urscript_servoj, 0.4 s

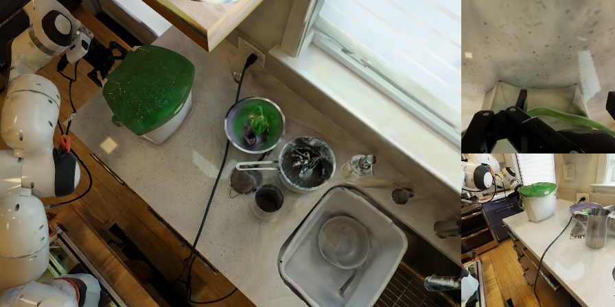R joints 31 49 25 -62 -49 86 132, 589 392 76, 20 -55 -81, 96 27 5, 83. Camera 413 -283 1130, 22 21 -95, 70 -71 0
servoj([0.5377, 0.8494, 0.4328, -1.0814, -0.8631, 1.4980, 2.3050])
rq_move(1)

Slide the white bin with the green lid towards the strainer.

servoj([0.5558, 0.8640, 0.4189, -1.0434, -0.8667, 1.4637, 2.3047])
